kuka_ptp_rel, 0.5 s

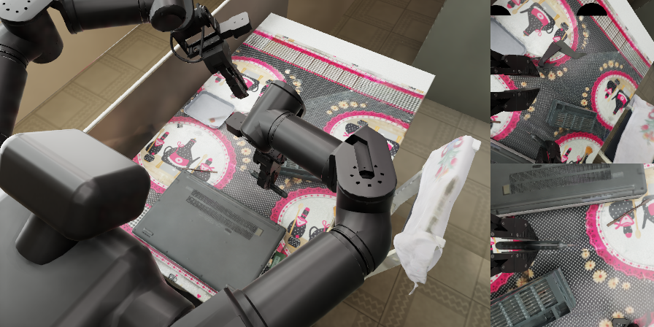R joints -95 -25 105 -97 -61 71 30, 450 -82 60, 0 0 -100, 99 -12 0, 17. L joints -110 32 -107 -75 89 58 -20, 593 95 199, 24 -35 -91, -78 -62 3, 20. Camera 9 -286 933, 45 28 -85, 54 -84 0

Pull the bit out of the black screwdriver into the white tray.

R: PTP_REL {A1 -5.99, A2 -4.53, A3 5.18, A4 2.80, A5 8.43, A6 -15.50, A7 14.88}
R: GRIP(0.0)
L: PTP_REL {A1 2.65, A2 2.32, A3 -1.32, A4 -4.20, A5 -8.38, A6 -11.85, A7 -8.46}
L: GRIP(19.7)
